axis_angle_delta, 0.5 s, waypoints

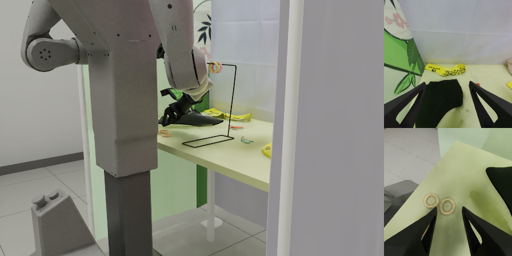R 266 151 43, -32 63 -71, 88 48 3, 51. L 442 242 273, 92 -2 -39, 0 -100 4, 89. Camera -518 -1061 338, 59 78 -22, 80 -60 -1

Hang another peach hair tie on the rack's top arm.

right position: -0.8 0.8 -3.1; rotation: -0.30 0.22 0.93 3.2
left position: -0.1 0.2 0.1
